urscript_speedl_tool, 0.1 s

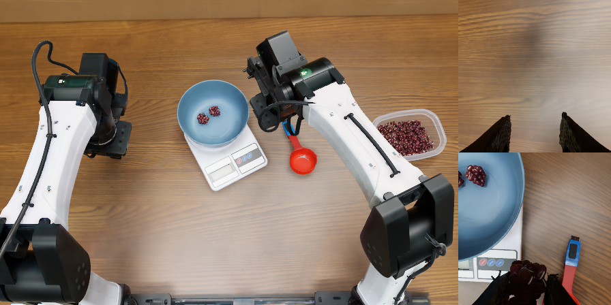R 66 736 360, -19 94 28, 86 1 51, 20. L -268 735 273, -21 98 2, 97 21 -11, 33. Camera 904, -2 94 34, 100 2 0

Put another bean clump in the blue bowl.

speedl(in_tool([0.089, -0.105, 0.040, 0.06, 0.05, -0.13]), a=5) # right
rq_move(230) # right
speedl(in_tool([0.000, 0.000, 0.000, 0.00, 0.00, 0.00]), a=5) # left
rq_move(164) # left
